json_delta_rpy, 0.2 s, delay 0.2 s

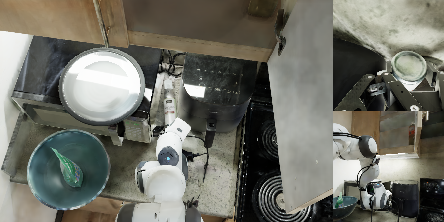R 733 11 27, 63 1 -77, -17 98 -12, 53. Camera 162 -20 1532, 38 3 -92, 9 -100 0

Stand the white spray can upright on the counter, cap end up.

{"arm": {"position": {"x": -20.4, "y": -3.5, "z": 11.4}, "rotation": {"roll": -0.1, "pitch": 0.5, "yaw": 0.1}, "grip": 0.15}}
